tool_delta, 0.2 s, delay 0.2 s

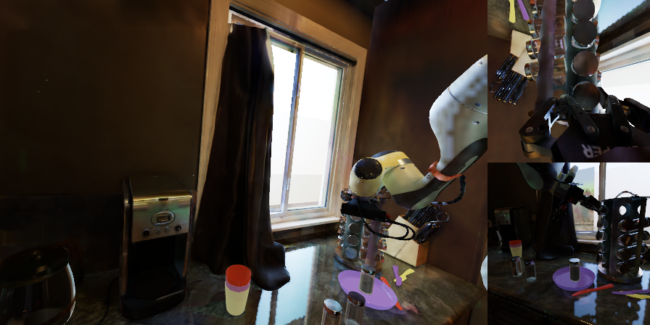R 517 208 830, 43 50 75, -87 0 50, 47. Camera 501, 1 8 100, 100 -9 0

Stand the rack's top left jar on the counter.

R504501496500497500458
